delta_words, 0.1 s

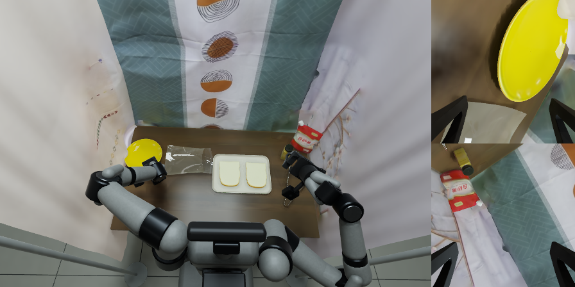R 305 757 396, 0 64 77, -84 -42 35, 89. L -300 1097 531, -38 74 56, -41 -67 61, 79. Camera 1186, 1 85 53, 100 -1 0

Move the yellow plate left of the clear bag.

L left 5 down 19 away 6 tipnear 1 close 29
